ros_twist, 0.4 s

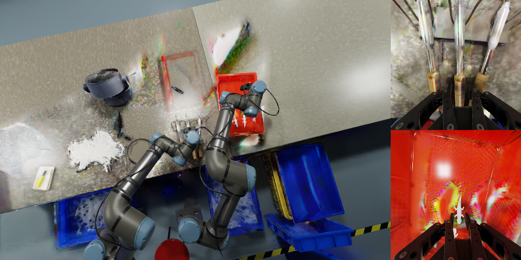R 645 -772 40, -1 1 -100, 3 -100 -1, 32. L 457 -366 34, -1 2 -100, 0 -100 -2, 42. Camera 320 -351 1340, 18 -4 -98, -22 -98 0

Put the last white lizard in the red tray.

right_twist: {linear: {x: -0.009, y: 0.001, z: 0.260}, angular: {x: 0.00, y: -0.01, z: 0.00}}
right_gripper: {position: 0.072}
left_twist: {linear: {x: -0.015, y: 0.114, z: 0.188}, angular: {x: -0.02, y: -0.01, z: 0.00}}
left_gripper: {position: 0.083}
